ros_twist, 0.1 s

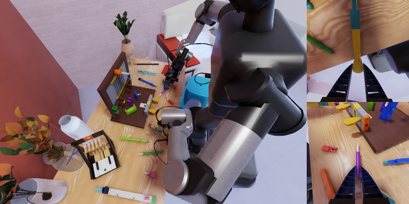R 276 -203 21, 30 65 -70, 91 -42 0, 11. L 153 210 42, -11 6 -99, -43 -90 -1, 28. Camera 220 458 796, 13 -55 -83, -97 -22 -1

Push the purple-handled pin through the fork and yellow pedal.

right_twist: {linear: {x: -0.004, y: -0.001, z: 0.055}, angular: {x: 0.00, y: 0.00, z: 0.00}}
right_gripper: {position: 0.000}
left_twist: {linear: {x: 0.000, y: 0.000, z: 0.000}, angular: {x: 0.00, y: 0.00, z: 0.00}}
left_gripper: {position: 0.000}
